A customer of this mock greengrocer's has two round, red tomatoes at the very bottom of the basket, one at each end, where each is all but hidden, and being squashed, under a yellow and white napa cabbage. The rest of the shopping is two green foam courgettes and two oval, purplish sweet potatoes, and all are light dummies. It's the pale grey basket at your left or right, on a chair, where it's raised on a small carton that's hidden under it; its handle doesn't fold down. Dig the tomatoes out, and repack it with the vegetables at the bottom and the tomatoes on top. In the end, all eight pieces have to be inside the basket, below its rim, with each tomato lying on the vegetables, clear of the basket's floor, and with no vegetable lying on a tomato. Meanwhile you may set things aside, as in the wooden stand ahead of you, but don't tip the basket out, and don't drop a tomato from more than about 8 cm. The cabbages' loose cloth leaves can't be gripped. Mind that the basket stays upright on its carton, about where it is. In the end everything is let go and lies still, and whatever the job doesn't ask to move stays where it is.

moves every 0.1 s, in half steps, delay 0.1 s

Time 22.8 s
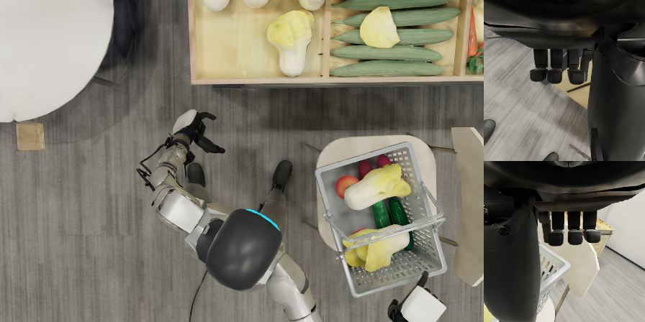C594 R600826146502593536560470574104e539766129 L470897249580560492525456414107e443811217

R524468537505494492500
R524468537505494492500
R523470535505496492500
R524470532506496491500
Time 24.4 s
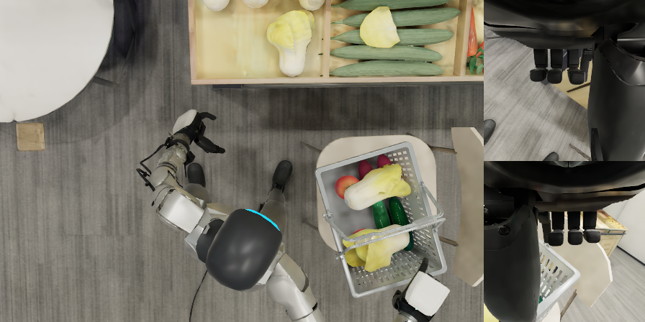C594 R601825154497595530554476581104e541764131 L470897249580560492525456414107e443811217

R522470526507498493500
R522468526509498492500
R521470525509498492500
R519472526509498492500
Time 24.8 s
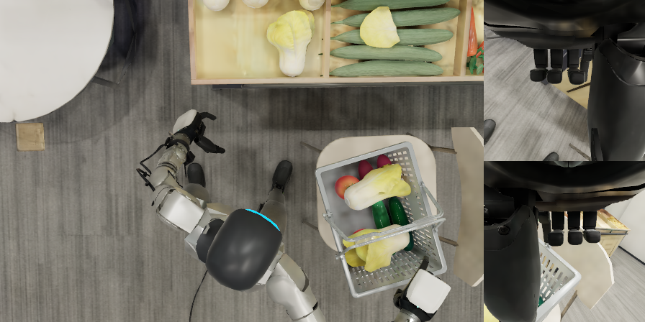C594 R601825155496596529553477582104e542764131 L470897249580560492525456414107e443811217

R519472526507498493500
R519472526507498493500
R518472524509498492500
R518472524509498492500
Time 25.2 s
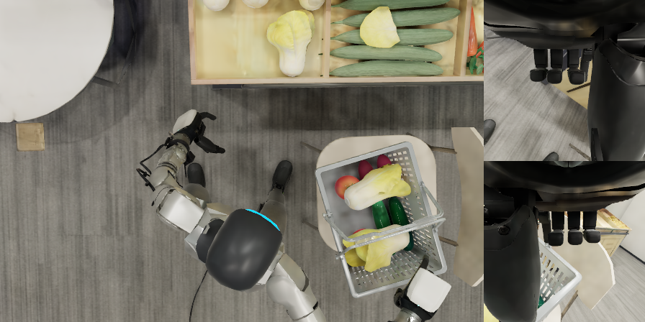C594 R601825155495596528553478582104e542764131 L470897249580560492525456414107e443811217

R517472522509498492500
R519472521509500492500
R516474518509500492500
R510484512506500494500
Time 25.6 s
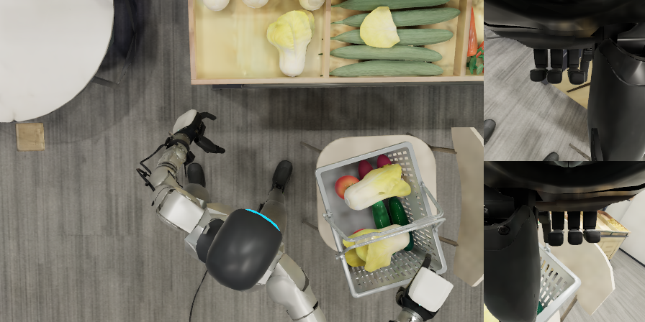C594 R603823157498595531552474581104e543764131 L470897249580560492525456414107e443811217

R506492506
R504496502
hold
hold
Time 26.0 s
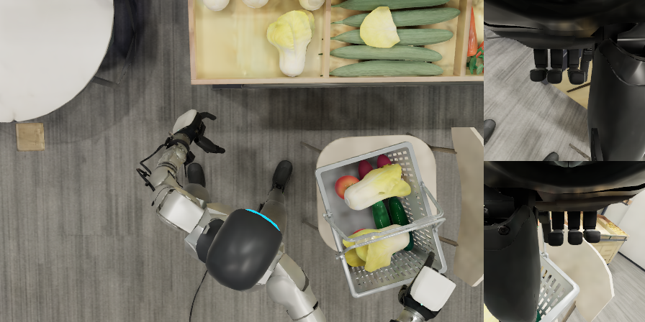C594 R604822158499595532551473581104e543763132 L470897249580560492525456414107e443811217

hold
R498508508495500503492
R496516517493500507492
R495520525489498509500
R495516522491498508500
R493522522491498508500
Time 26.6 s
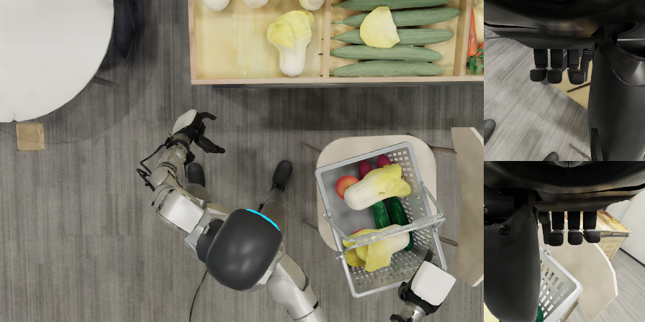C594 R604824160496596528552478582100e543763132 L470897249580560492525456414107e443811217

R491526520489498509500
R491530520487498509500
R490530521487498509500
R490530521488498508500
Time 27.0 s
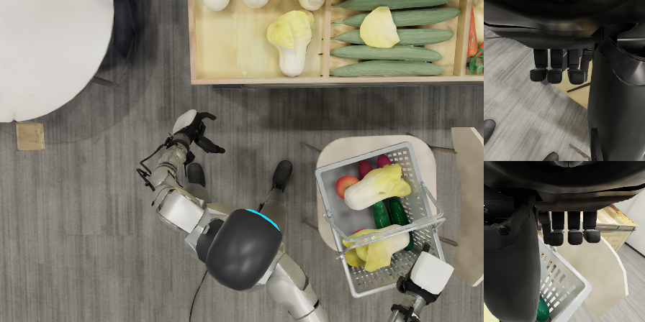C594 R603828164491597522553485584100e545763133 L470897249580560492525456414107e443811217

R492526517490498507500
R493528514489496505500
R493532512488494503500
R493536512485494503500
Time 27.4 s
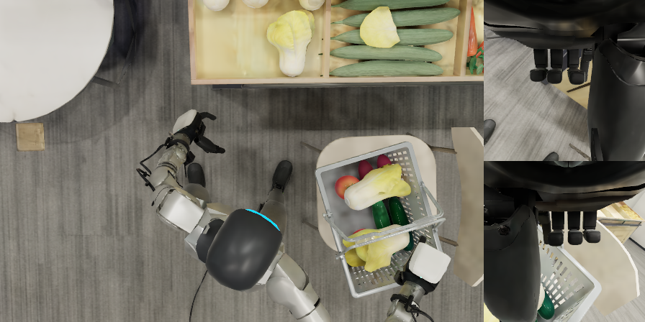C594 R602832168488598517552492585099e547764135 L470897249580560492525456414107e443811217

R493538507485494503500
R492534505485494503500
R491532501487492502500
R493530500486490500500
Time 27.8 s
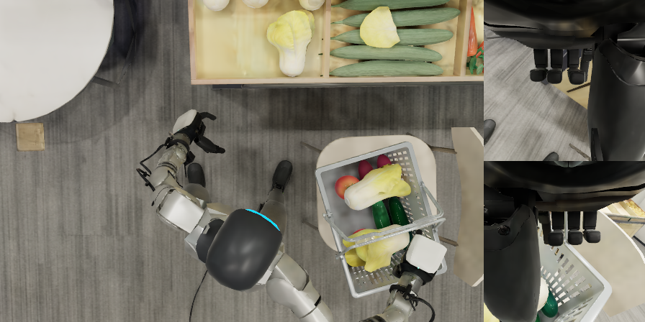C594 R601837170487599511550497587099e549766136 L470897249580560492525456414107e443811217

R496528501487488499500
R496526501489490498500
R494524499489490498500
R496518498489492498500
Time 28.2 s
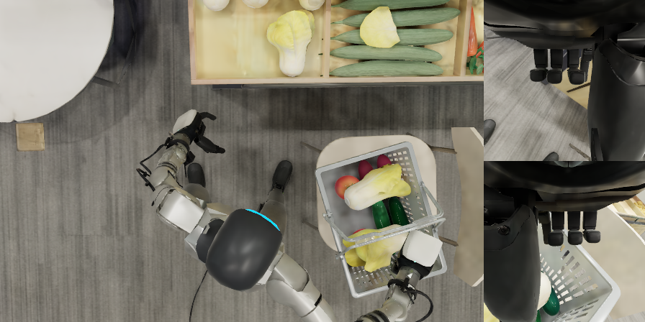C594 R601841170488599506546500589099e550767138 L470897249580560492525456414107e443811217

R496518501490490499500
R496516501492488498500
R497516499491486497500
R496514498491488497500
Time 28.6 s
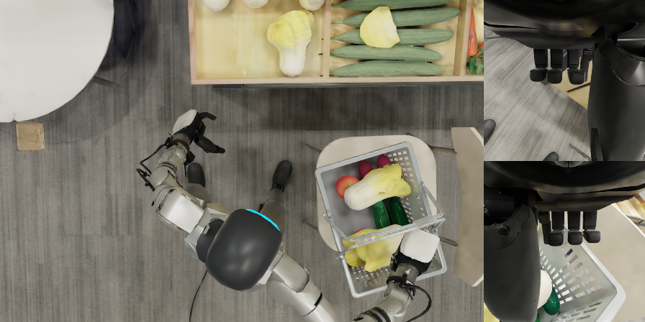C594 R601843171488599503542502591099e551768139 L470897249580560492525456414107e443811217

R496514501492488498500
R497512499492490498500
R497512499493490497500
R496512498493490497500
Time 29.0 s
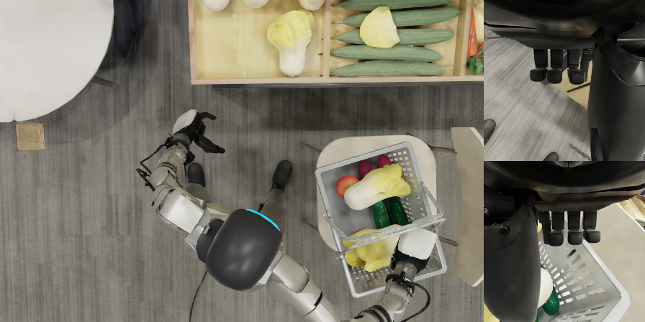C594 R600845171489599500538504592099e551769139 L470897249580560492525456414107e443811217

R498510501493490497500
R498508501494492499500
R497508499494492499500
R496508498494492499500
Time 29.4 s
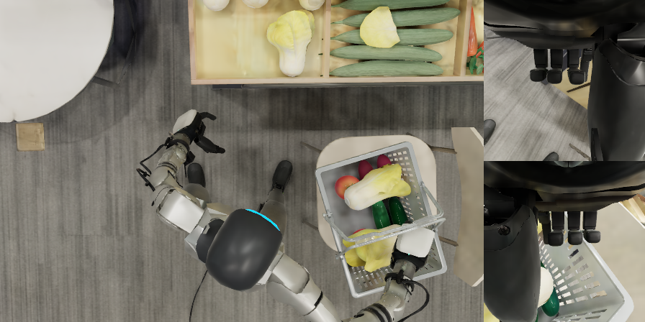C594 R601846172491600498535505594099e552770140 L470897249580560492525456414107e443811217

R497510499494490499500
R497510499494490499500
R497510499493490500500
R494510499493492500500
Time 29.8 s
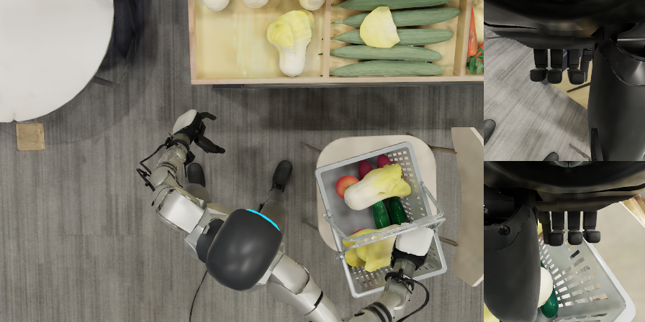C594 R601847172492600497532506595099e552771140 L470897249580560492525456414107e443811217

R494510499494492499500
R494508499494490499500
R497508502494490499500
R497506499494492499500
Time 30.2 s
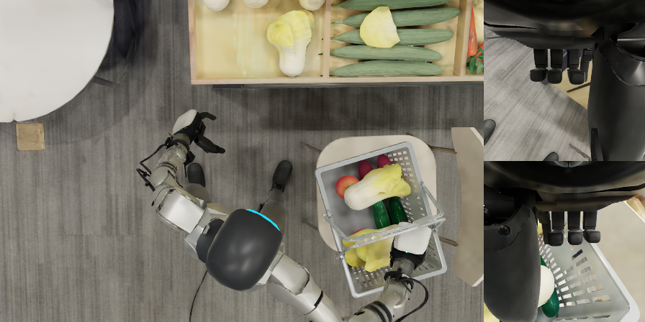C594 R600848172492600495529507596099e552771140 L470897249580560492525456414107e443811217

R499504498494494499500
R499502498
R497502499
R499502498
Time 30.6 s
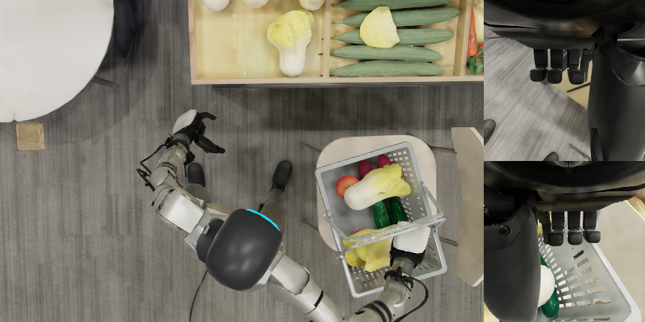C594 R600849172492600494527508596099e552771141 L470897249580560492525456414107e443811217

hold
hold
hold
hold
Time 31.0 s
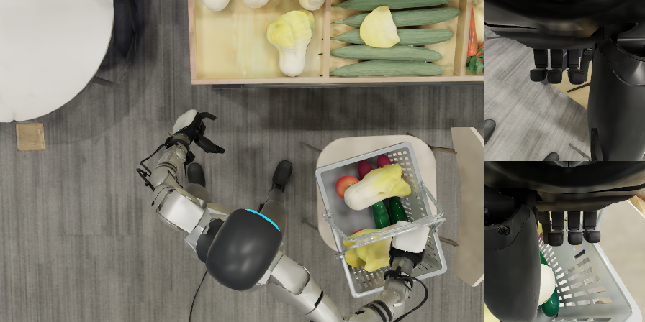C594 R600849172493599493526509596099e553772141 L470897249580560492525456414107e443811217

hold
R499506503496492501500
R498512504494484502500
R494520499488476503500
R492526491483472504500
R491532487480472506500
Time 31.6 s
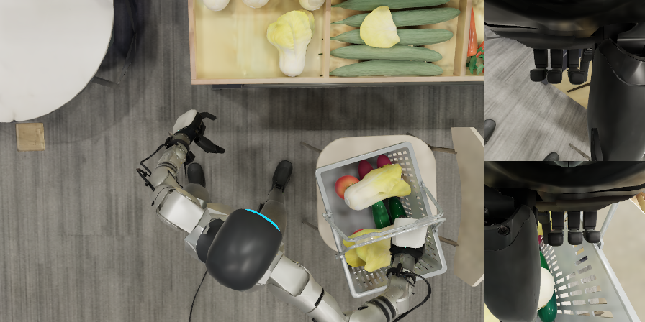C594 R601850174494599488513513598099e555774144 L470897249580560492525456414107e443811217

R489536483478474507500
R488530482483482506500
R486528478486486507500
R490526485487488506500
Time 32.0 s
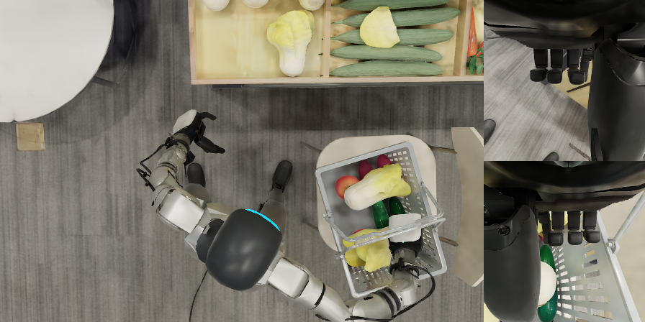C594 R601854173495598479501521598099e557776148 L470897249580560492525456414107e443811217

R492526488487488506500
R491524487486488504500
R492518484491492504500
R492516488492494503500
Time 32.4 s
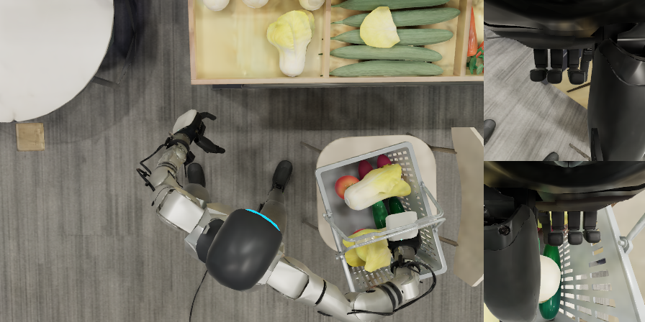C594 R600857172495596472493527596099e558779152 L470897249580560492525456414107e443811217

R494516494492494503500
R493516497491492504500
R494516494491492504500
R493516490491494504500
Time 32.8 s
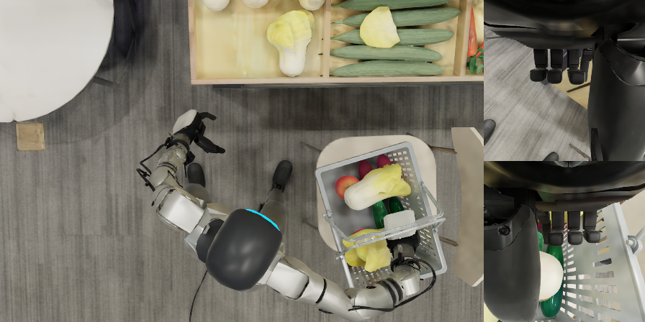C594 R600859172495595468489531594099e559780154 L470897249580560492525456414107e443811217

R493514490492494503500
R493512493492494503500
R493512497495494503500
R494510499495496503500
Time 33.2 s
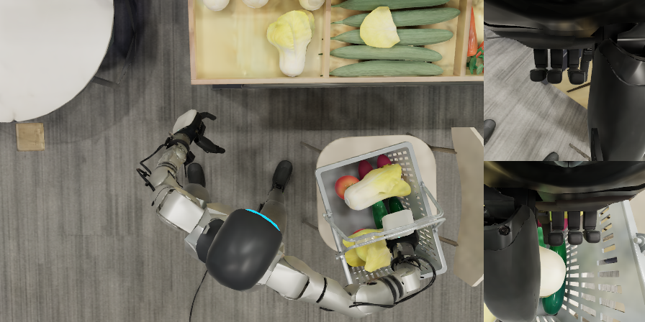C594 R600860171496594465486534593099e559781155 L470897249580560492525456414107e443811217

R495510496495496503500
R494510494494494502500
R494510494492494503500
R494510499492492503500
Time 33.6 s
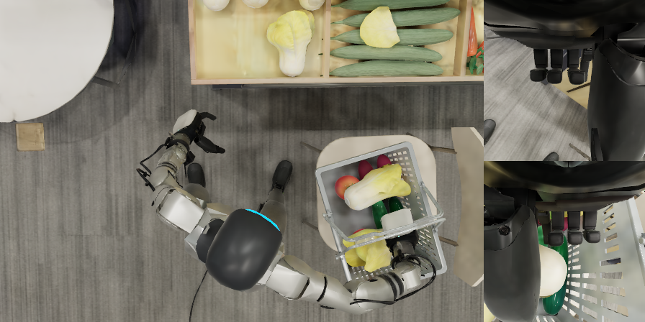C594 R600861170496593463484536592099e560782157 L470897249580560492525456414107e443811217

R495510496492492503500
R495510492492492503500
R493510493492494503500
R494510494492494503500
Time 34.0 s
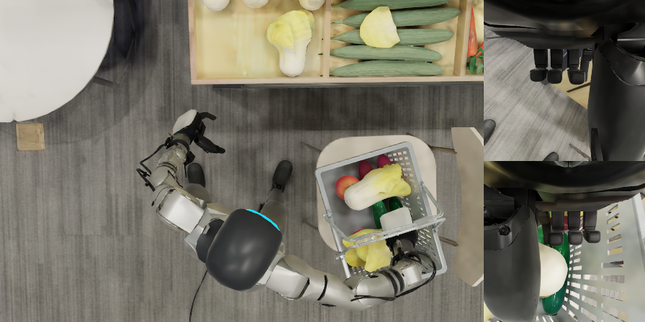C594 R600862170497591460480539590099e560783159 L470897249580560492525456414107e443811217

R495508496491492501500
R497510495489492502500
R496508498489490502500e507498522
R495506496492494503460
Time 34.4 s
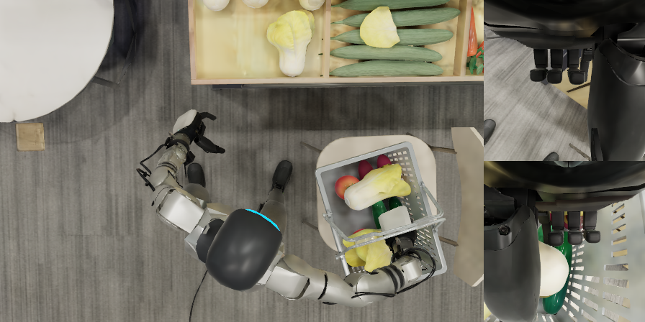C594 R601863171498590456477542588099e561783161 L470897249580560492525456414107e443811217

R493506490494498502460
R496504493497498502460
R498502494498498501460
R497504492497498502460
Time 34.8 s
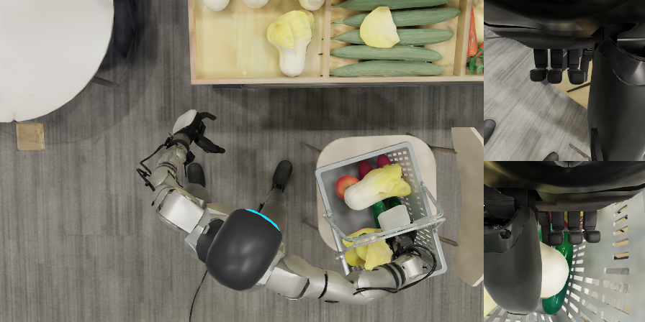C594 R601863170498589455476543587062e561783162 L470897249580560492525456414107e443811217

R495504496496498501460
R496504493
R496504498
hold
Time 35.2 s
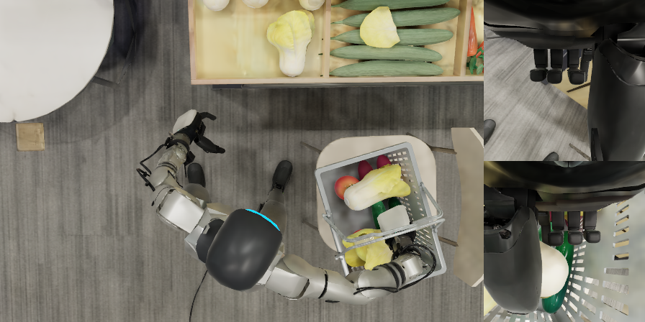C594 R600863170499589454475544586062e561783163 L470897249580560492525456414107e443811217

hold
hold
hold
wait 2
R497490499507502500490
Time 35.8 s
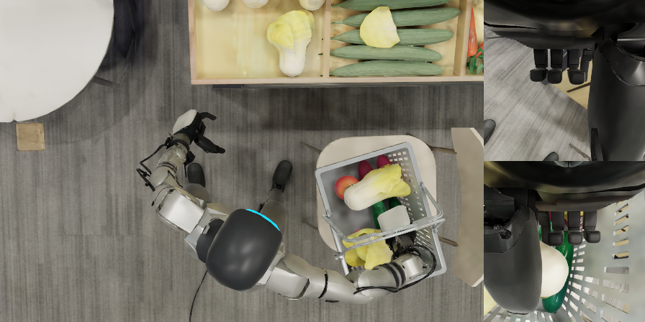C594 R600863170499589454475544586062e561782161 L470897249580560492525456414107e443811217

R497478495513502501490
R494462499523506499490
R499448506531508496490
R505440526542512492490
